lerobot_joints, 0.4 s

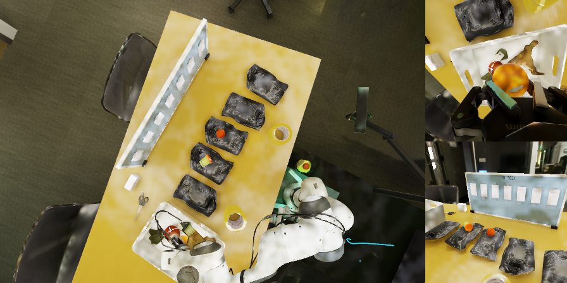R joints 42 6 2 -97 -2 114 -27, 472 434 269, 12 12 -99, -94 33 -8, 68. Camera 529 31 1432, 3 -6 -100, -89 -46 0
{"j1.pos": 41.6, "j2.pos": 6.0, "j3.pos": 1.7, "j4.pos": -97.2, "j5.pos": -2.4, "j6.pos": 113.7, "j7.pos": -27.0, "grip.pos": 77}

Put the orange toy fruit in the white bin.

{"j1.pos": 43.2, "j2.pos": 13.1, "j3.pos": 3.9, "j4.pos": -95.9, "j5.pos": -5.2, "j6.pos": 122.1, "j7.pos": -38.2, "grip.pos": 31}
